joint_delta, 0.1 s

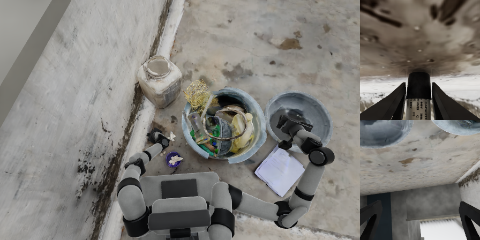R joints 39 78 94 -103 -49 -76 -38, 364 -540 523, 73 -23 -64, 40 91 13, 89. L joints -31 7 -71 -47 -64 35 -60, 479 182 27, 23 52 -82, -91 41 0, 30. Camera 61 -8 1404, 36 -2 -93, -7 -100 -1

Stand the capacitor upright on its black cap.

R500500500500500500500501 L500503501497502499503497
